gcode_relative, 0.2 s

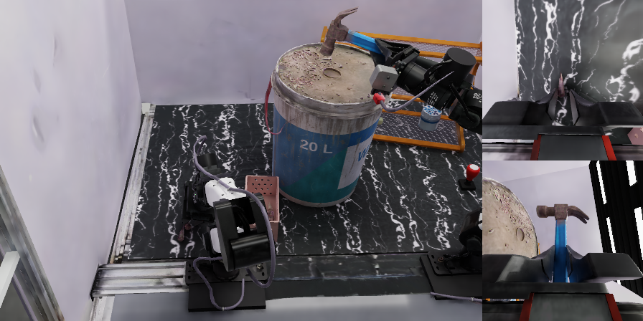R 229 -39 489, 65 73 21, -7 -22 97, 25. L 167 397 23, 51 37 -78, 15 -93 -34, 31. Camera -738 297 997, 76 -3 -65, -4 -100 0

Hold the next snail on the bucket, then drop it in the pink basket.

T1 G91 G1 X0.0 Y0.0 Z0.0 A0.0 B0.0 C0.0 S0.0
T2 G91 G1 X0.0 Y0.0 Z0.0 A0.0 B0.0 C0.0 S31.7
